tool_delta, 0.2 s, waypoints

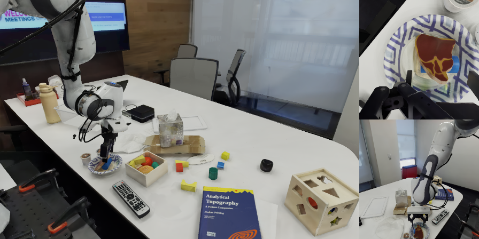R -329 575 832, -21 98 1, 3 0 100, 76. Camera 642, 0 43 90, 100 1 0

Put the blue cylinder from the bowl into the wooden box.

R499502516499500500499
